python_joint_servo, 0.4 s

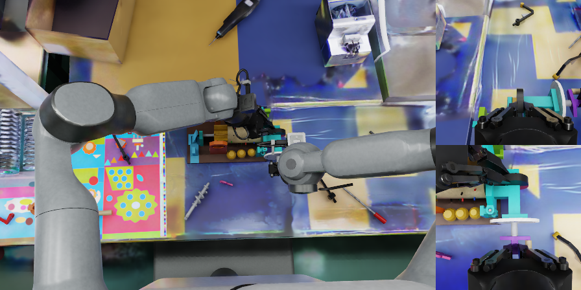R joints 30 51 -108 115 147 3 48, 347 -161 69, 16 0 -99, 1 -100 0, 12. L joints 159 81 -82 -71 -71 10 21, 459 -149 90, -1 -61 -79, -100 1 1, 12. Camera 136 23 1135, 26 -1 -96, -3 -100 0
right.servo_j([0.531, 0.883, -1.886, 2.002, 2.562, 0.059, 0.833])
right.gripper.move(0.012)
left.servo_j([2.777, 1.410, -1.427, -1.231, -1.236, 0.179, 0.366])
left.gripper.move(0.012)

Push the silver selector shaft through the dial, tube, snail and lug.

right.servo_j([0.532, 0.861, -1.892, 2.009, 2.543, 0.060, 0.807])
right.gripper.move(0.000)
left.gripper.move(0.000)
